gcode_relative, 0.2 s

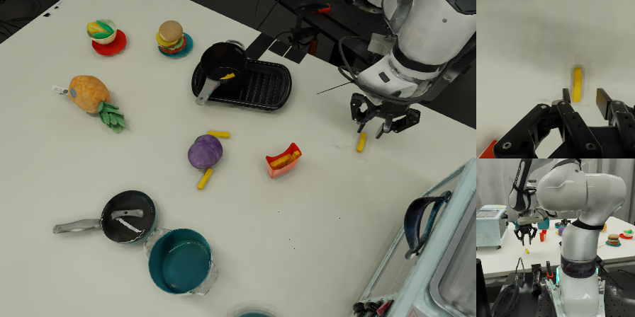R 420 252 58, 0 0 -100, -44 90 0, 37. Camera 890 335 665, -30 -34 -89, -74 68 -1

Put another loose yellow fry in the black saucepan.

G91 G1 X1.4 Y0.1 Z-14.6 A-0.1 B-0.2 C0.7 S36.6
